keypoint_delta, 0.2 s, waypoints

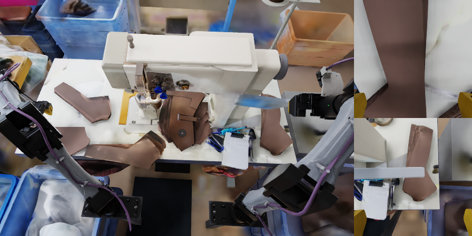R 416 552 348, 1 87 49, 100 1 -4, 93. L -518 787 408, 8 100 2, 12 -3 99, 85. Camera 864, 2 87 49, 100 -2 0

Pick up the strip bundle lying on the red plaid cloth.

R500500500 L511483487513497499524499507
